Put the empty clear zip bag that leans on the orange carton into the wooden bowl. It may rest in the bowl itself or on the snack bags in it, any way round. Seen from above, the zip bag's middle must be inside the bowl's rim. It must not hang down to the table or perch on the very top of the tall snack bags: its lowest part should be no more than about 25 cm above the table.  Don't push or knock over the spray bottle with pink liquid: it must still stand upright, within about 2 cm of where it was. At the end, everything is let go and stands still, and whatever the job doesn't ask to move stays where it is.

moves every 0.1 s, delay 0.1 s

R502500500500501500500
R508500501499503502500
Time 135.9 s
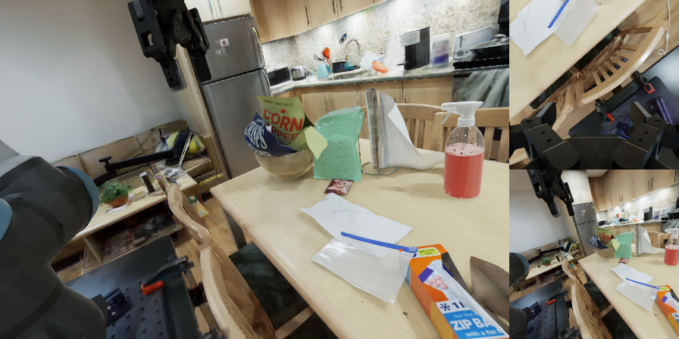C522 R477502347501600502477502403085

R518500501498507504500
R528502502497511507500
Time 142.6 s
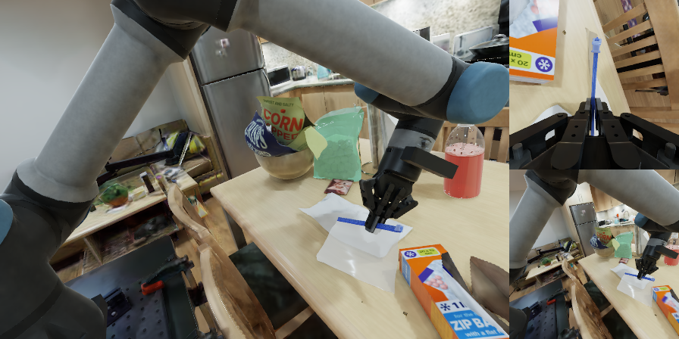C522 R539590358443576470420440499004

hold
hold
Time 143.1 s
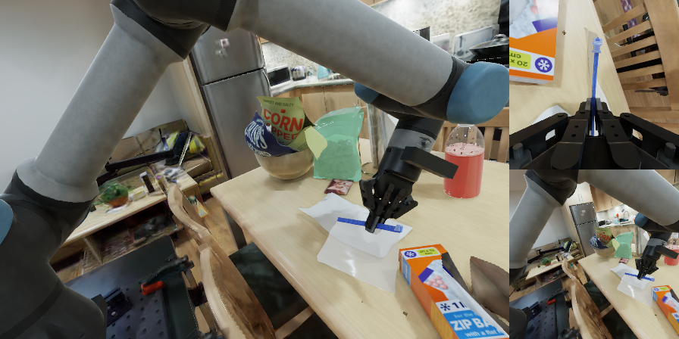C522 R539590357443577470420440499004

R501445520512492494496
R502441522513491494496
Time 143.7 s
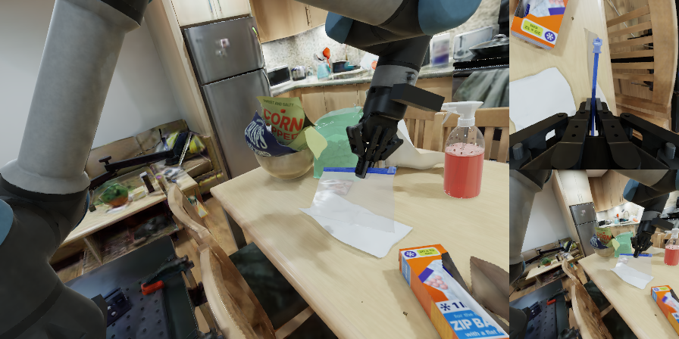C522 R540561369456588482417452472004

R503450545515490494496
R504451548515489493496
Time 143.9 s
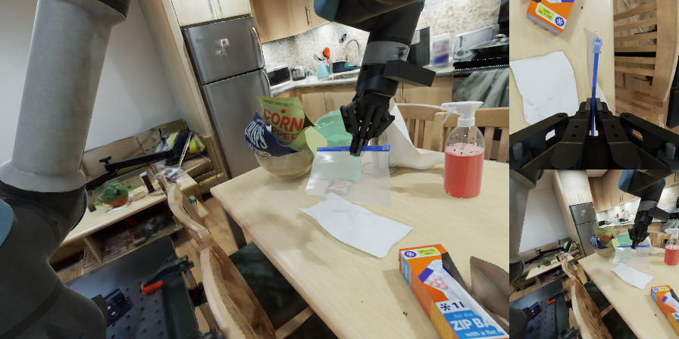C522 R541552376460591488417459463004

R505454551515489493497
R504455552515489493497
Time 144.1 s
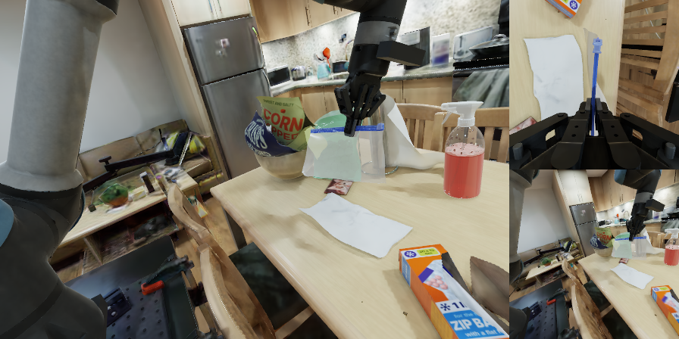C522 R542543385464593494418466454004

R504458553515490493497
R504458554515490493497
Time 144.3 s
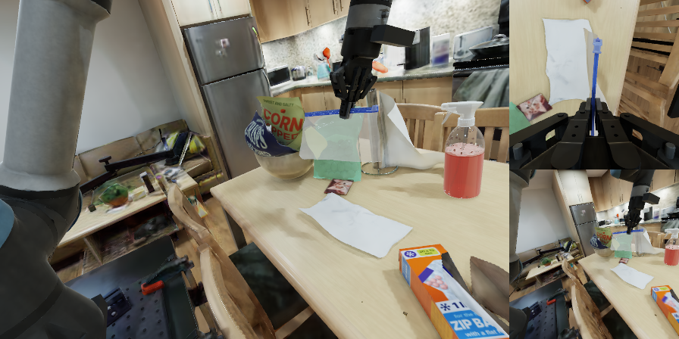C522 R542536394468595501420474446004

R505460556515490493497
R505460557515490493497
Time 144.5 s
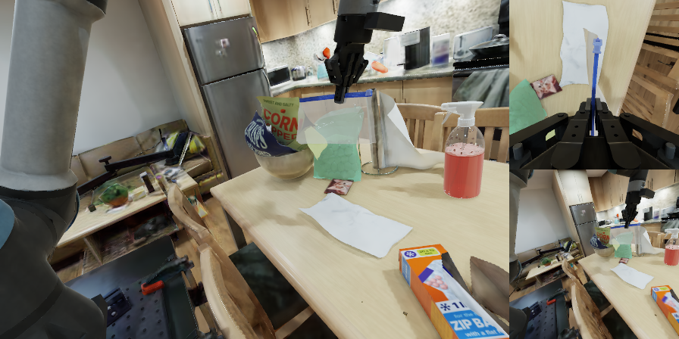C522 R543528403472596508423483439004

R504463557514490493497
R504464557514490494497
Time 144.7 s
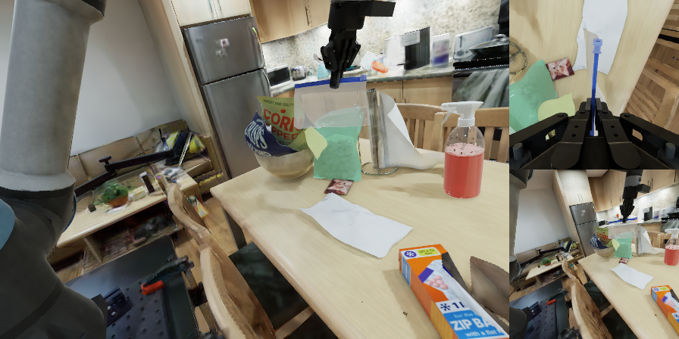C522 R544521413476596515426492433004

R504466558514490494497
R505466558514490494497
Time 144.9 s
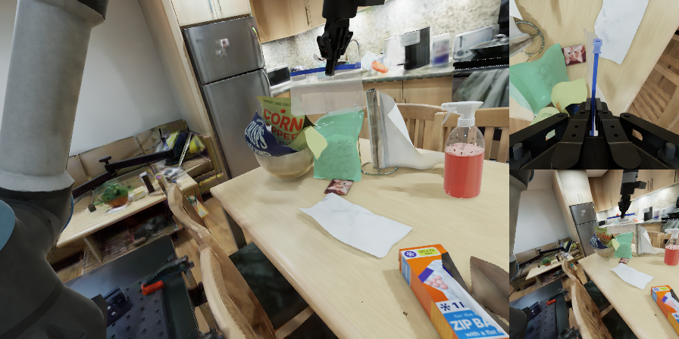C522 R544514423478595522430501428004

R505467558514490493497
R505467558514489494497
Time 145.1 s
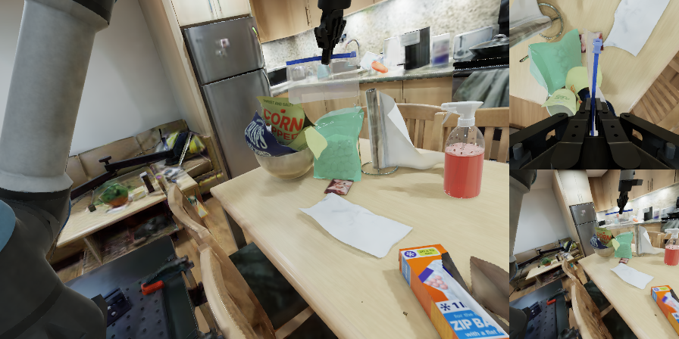C522 R545507433481594529435510425004

R504468559514489494497
R504468559514490494497
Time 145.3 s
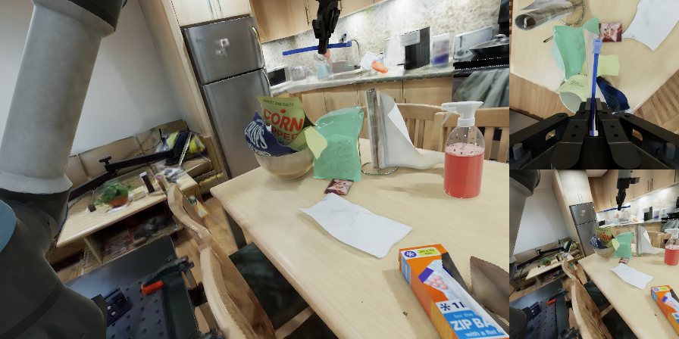C522 R546501444482591537440520422004

R503469556514491494497
R503471553513491494497
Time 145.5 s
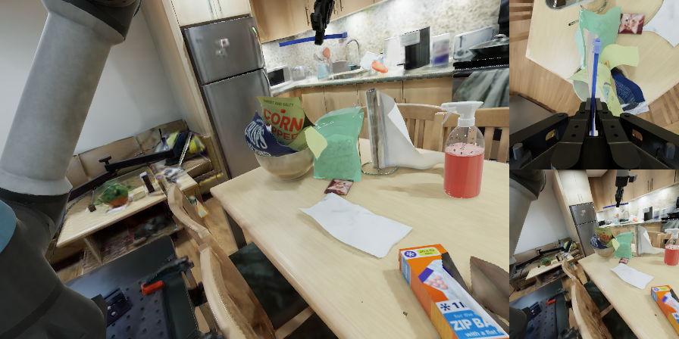C522 R547495454484588544446529421004

R503477543510492496497
R502484534507494497497
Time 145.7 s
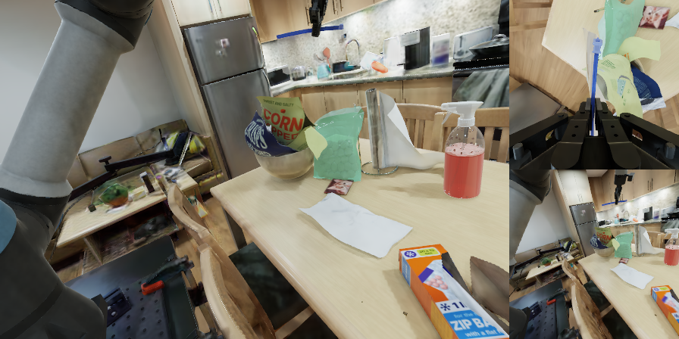C522 R547489463484585550452537421004

R501494518504497499497
R499500509
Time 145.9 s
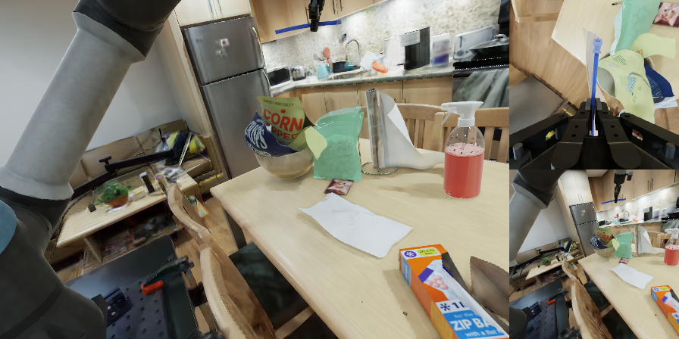C522 R548486468484583553455541421004

R499503502
hold
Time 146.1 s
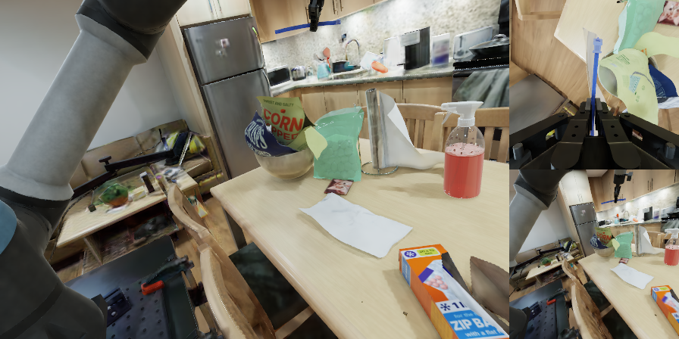C522 R548486469484583553455542421004

hold
R499502501
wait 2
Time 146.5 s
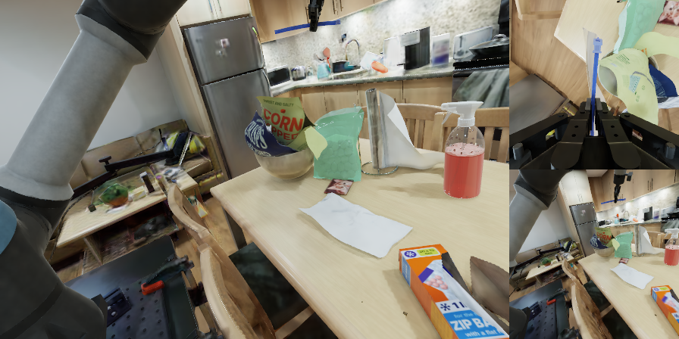C522 R548486469484583553455542421004

hold
hold
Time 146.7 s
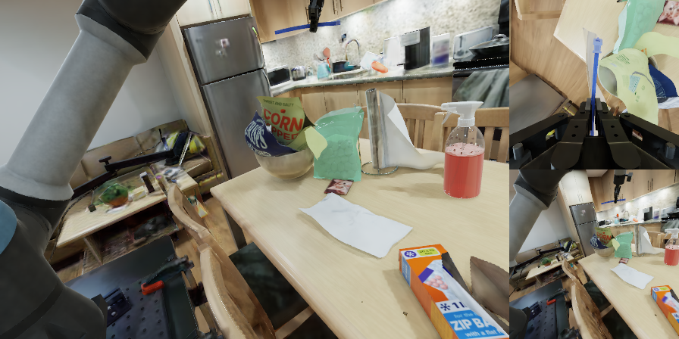C522 R548486469484583553455542421004

hold
R499509507500498499497
R494533525499493496497
R485567548499487492497
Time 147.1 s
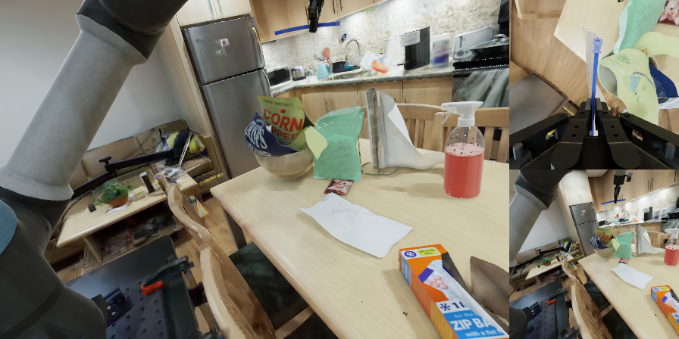C522 R547488471484583553457543420004

R473599566499481488497
R460618573499477486497
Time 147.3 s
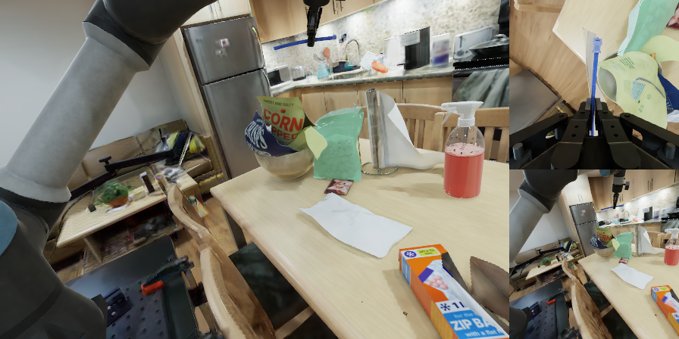C522 R544500480484584551467544417004

R449624572499476486497
R444617562499478487497
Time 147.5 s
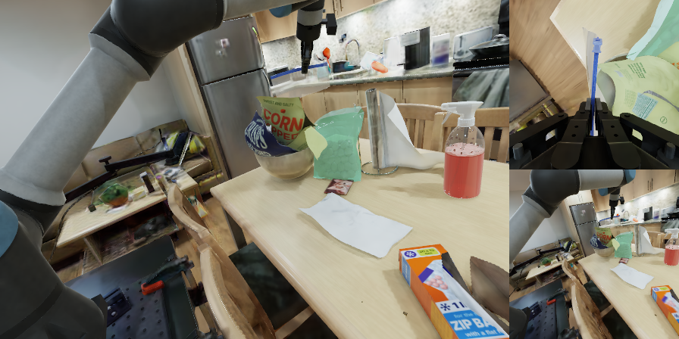C522 R537521493484586549484547413004

R448598547500482489497
R463566528500488493497
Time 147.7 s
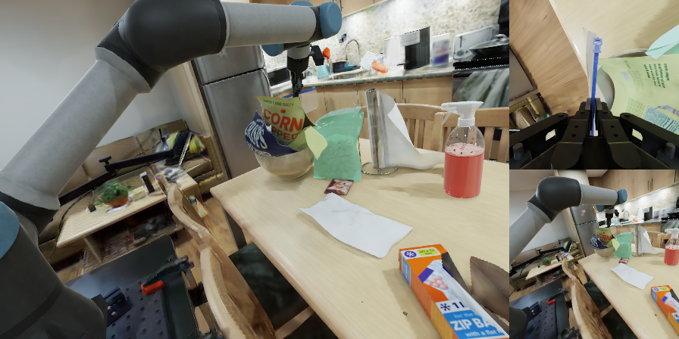C522 R526541504485587547500547412004

R482533512500495497497
R496512502
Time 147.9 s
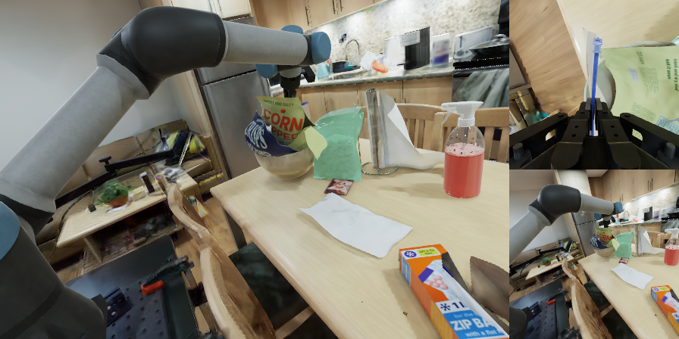C522 R520552509486587546508548412004

R500505499
R500504499
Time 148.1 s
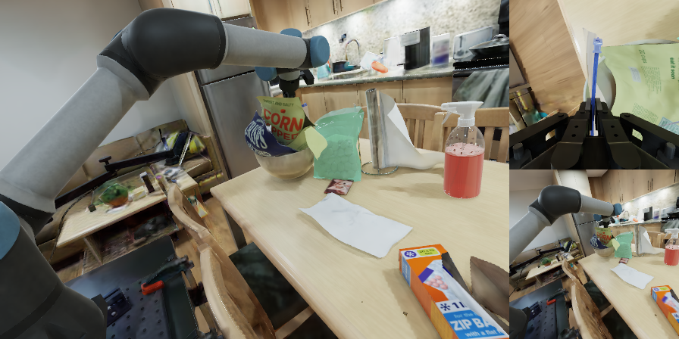C522 R519553510486588546508548412004

R500504499
R500503499
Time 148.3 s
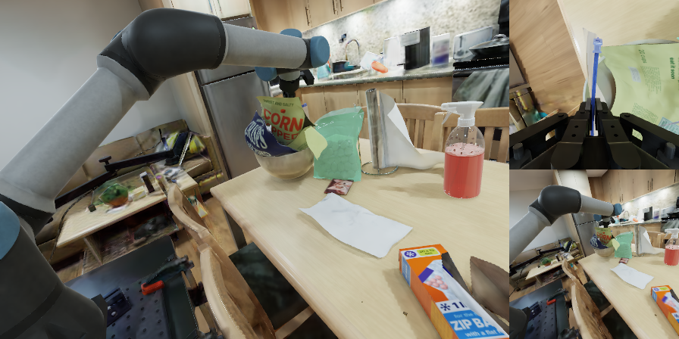C522 R519553510486588546508547412004

hold
hold
